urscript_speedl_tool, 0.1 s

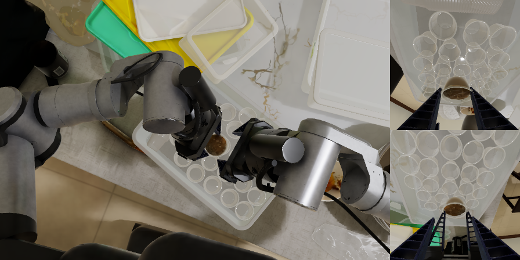R 72 811 87, -26 95 15, -49 1 -87, 66. L 36 852 102, 27 95 -16, 50 1 87, 50. Camera 965, 0 99 15, 100 0 0

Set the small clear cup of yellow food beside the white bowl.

speedl(in_tool([0.007, -0.010, 0.001, -0.01, 0.01, -0.05]), a=5) # right
rq_move(93) # right
speedl(in_tool([0.003, -0.004, 0.002, 0.00, -0.02, 0.03]), a=5) # left
rq_move(141) # left
